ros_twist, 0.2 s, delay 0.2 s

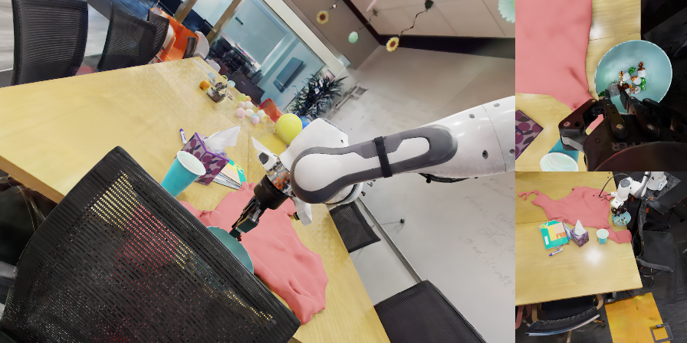R 562 59 112, 2 -8 -100, -76 65 -7, 26. Camera 178 600 453, 62 -73 -28, -43 -62 66

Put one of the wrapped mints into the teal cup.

twist: {linear: {x: 0.269, y: 0.070, z: 0.010}, angular: {x: 0.15, y: -0.02, z: 0.16}}
gripper: {position: 0.000}
